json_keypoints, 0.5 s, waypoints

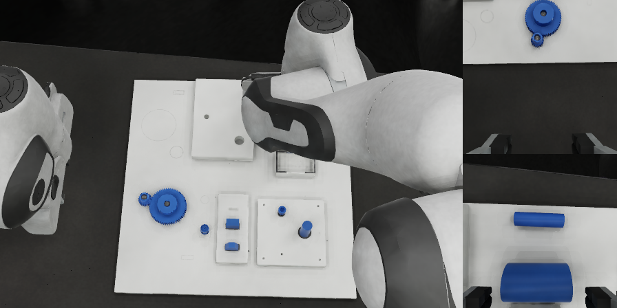R 629 -110 47, -2 0 -100, 6 -100 0, 76. L 466 261 118, 0 0 -100, -100 -2 0, 48. Camera 147 -15 1021, 38 2 -92, 5 -100 0
{"right": {"points": [631.2, -110.2, 167.1, 626.2, -62.2, 47.3, 631.8, -157.8, 47.0]}, "left": {"points": [466.8, 261.0, 237.6, 432.4, 260.3, 117.8, 500.1, 261.3, 117.4]}}

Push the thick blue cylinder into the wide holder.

{"right": {"points": [633.9, -108.3, 159.0, 631.3, -58.8, 39.3, 636.5, -156.6, 38.8]}, "left": {"points": [467.7, 259.9, 237.4, 431.8, 259.8, 117.7, 501.6, 261.1, 117.1]}}
